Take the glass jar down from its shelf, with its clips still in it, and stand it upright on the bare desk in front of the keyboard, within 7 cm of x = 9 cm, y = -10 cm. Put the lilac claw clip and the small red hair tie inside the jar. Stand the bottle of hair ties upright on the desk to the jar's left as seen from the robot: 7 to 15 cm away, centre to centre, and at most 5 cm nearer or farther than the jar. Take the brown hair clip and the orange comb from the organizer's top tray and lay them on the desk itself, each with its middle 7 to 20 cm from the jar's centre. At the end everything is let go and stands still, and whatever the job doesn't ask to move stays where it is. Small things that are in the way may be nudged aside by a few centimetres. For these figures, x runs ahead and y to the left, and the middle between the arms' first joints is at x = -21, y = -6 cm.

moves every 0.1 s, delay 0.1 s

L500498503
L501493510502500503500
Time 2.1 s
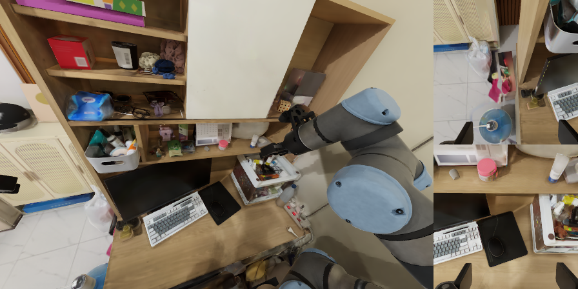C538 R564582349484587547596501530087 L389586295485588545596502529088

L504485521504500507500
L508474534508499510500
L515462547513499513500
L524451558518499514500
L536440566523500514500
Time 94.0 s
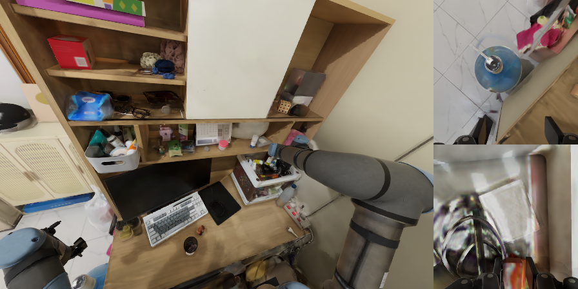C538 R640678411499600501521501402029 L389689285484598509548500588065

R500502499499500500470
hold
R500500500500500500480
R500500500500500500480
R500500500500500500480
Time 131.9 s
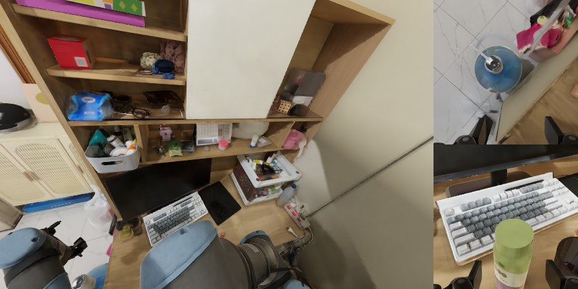C538 R474712302491557582599500511070 L389689285484598509548500588065

R502487486
R502491490
R501495494
R501497497
R500499498
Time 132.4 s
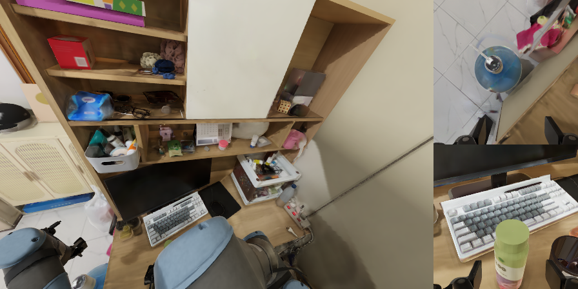C538 R475708298491557582599500511070 L389689285484598509548500588065

hold
hold
hold
hold
hold
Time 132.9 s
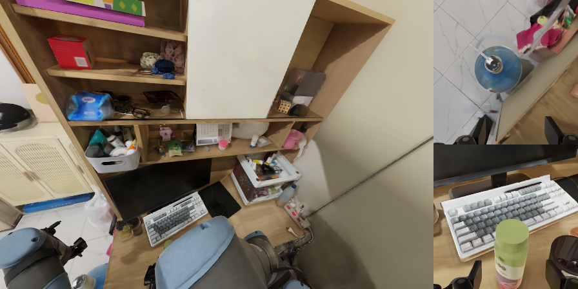C538 R475708298491557582599500511070 L389689285484598509548500588065

hold
hold
hold
hold
hold
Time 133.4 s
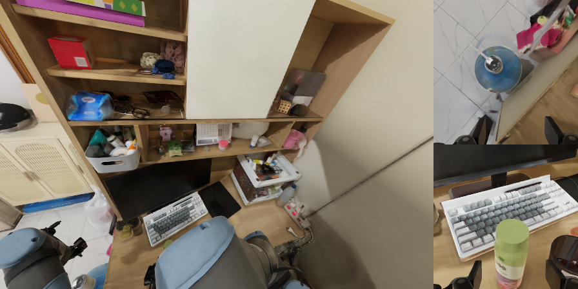C538 R475708298491557582599500511070 L389689285484598509548500588065

hold
hold
hold
hold
hold
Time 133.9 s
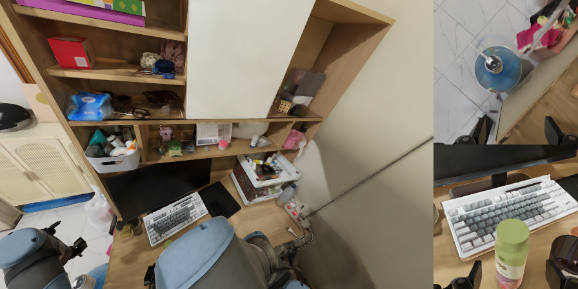C538 R475708298491557581599500511070 L389689285484598509548500588065

done
